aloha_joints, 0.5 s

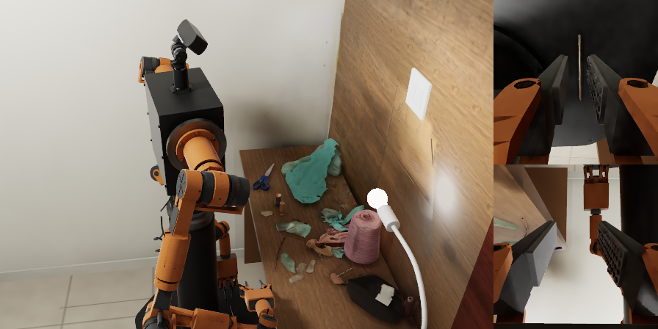R joints 69 -74 -76 -87 81 85 70, 153 -202 51, 15 86 -50, -99 17 -1, 38. L joints -73 -105 132 -50 17 40 -137, 135 58 -286, -1 -23 -97, 100 -7 0, 17. Torso joints 23. Base. Camera -232 -1332 1359, 25 79 -56, 95 -30 0
[-1.280, -1.831, 2.309, -0.868, 0.302, 0.700, -2.388, 0.23, 1.208, -1.292, -1.328, -1.517, 1.415, 1.479, 1.228, 0.53, 0.023, 0.000, 0.000, 0.000]

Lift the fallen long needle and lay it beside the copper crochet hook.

[-1.280, -1.830, 2.309, -0.875, 0.302, 0.701, -2.388, 0.22, 1.208, -1.292, -1.327, -1.518, 1.415, 1.479, 1.229, 0.56, 0.018, 0.000, 0.000, 0.000]
